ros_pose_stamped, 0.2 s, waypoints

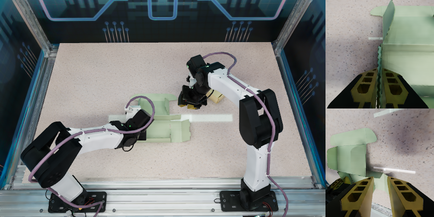R 362 -93 73, 2 34 -94, -7 -94 -34, 26. L 281 114 29, 57 0 -82, 0 -100 -1, 6. Camera -163 7 951, 50 -1 -86, -1 -100 0
right_pose: {position: {x: 0.3620, y: -0.0929, z: 0.0726}, orientation: {x: -0.984, y: 0.036, z: -0.006, w: 0.174}}
right_gripper: {position: 0.0260}
left_pose: {position: {x: 0.2810, y: 0.1135, z: 0.0289}, orientation: {x: -0.955, y: 0.003, z: -0.298, w: 0.003}}
left_gripper: {position: 0.0063}

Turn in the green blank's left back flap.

right_pose: {position: {x: 0.3620, y: -0.0816, z: 0.0566}, orientation: {x: -0.952, y: 0.016, z: -0.014, w: 0.305}}
right_gripper: {position: 0.0148}
left_pose: {position: {x: 0.2813, y: 0.1131, z: 0.0292}, orientation: {x: -0.955, y: 0.006, z: -0.296, w: 0.007}}
left_gripper: {position: 0.0043}
